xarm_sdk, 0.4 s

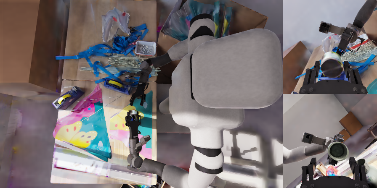R 254 25 295, 22 95 24, 78 -2 -63, 71. L 273 81 295, 8 -100 4, -83 -8 -55, 53. Camera 226 105 1126, 0 -17 -99, -100 -2 0
right.set_servo_cartesian([254.4, 24.5, 294.5, -69.0, -47.6, -28.9])
right.set_gripper_position(837)
left.set_servo_cartesian([273.1, 81.1, 294.9, -86.3, -56.5, -178.8])
left.set_gripper_position(616)

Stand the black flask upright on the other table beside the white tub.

right.set_servo_cartesian([256.6, 8.8, 270.6, -73.8, -60.9, -23.8])
right.set_gripper_position(850)
left.set_servo_cartesian([298.5, 98.8, 289.9, -114.2, -53.0, -163.9])
left.set_gripper_position(137)
